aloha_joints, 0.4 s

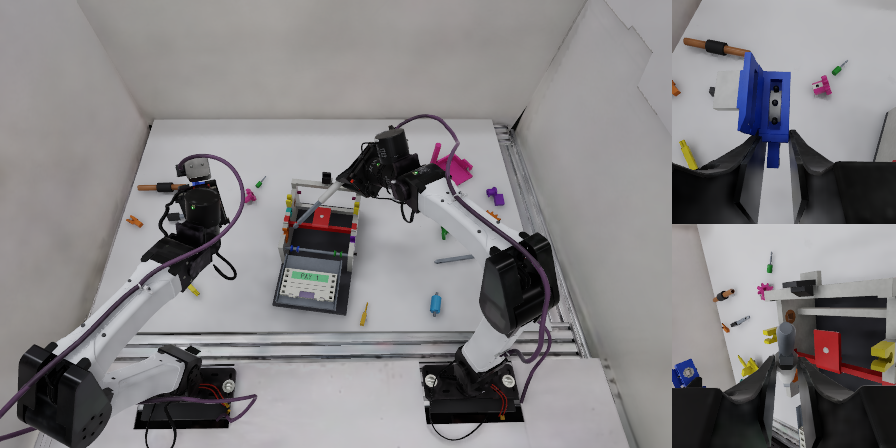R joints 26 96 79 -20 -8 60, 407 -42 210, 65 48 -59, -19 -66 -73, 16. L joints -24 63 46 -9 -36 -14, 342 262 215, 90 25 -35, 26 -96 -2, 20. Camera -170 -14 946, 53 -1 -85, -1 -100 0
[-0.418, 1.096, 0.803, -0.155, -0.633, -0.245, 0.21, 0.453, 1.681, 1.381, -0.344, -0.135, 1.040, 0.17]

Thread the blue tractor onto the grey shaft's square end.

[-0.426, 1.104, 0.809, -0.160, -0.645, -0.263, 0.00, 0.553, 1.743, 1.223, 0.260, -0.017, 1.244, 0.00]
